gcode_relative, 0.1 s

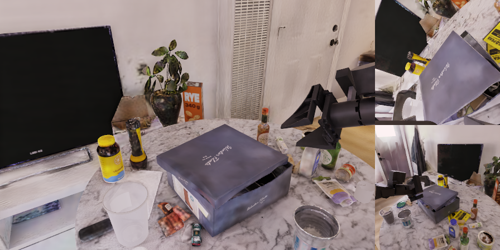R 403 48 276, 91 2 -42, -34 -57 -75, 74. Camera 181 599 586, 66 -60 -45, -69 -72 -4

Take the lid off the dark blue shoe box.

G91 G1 X7.5 Y12.4 Z-15.3 A7.1 B-1.0 C-3.1 S74.0
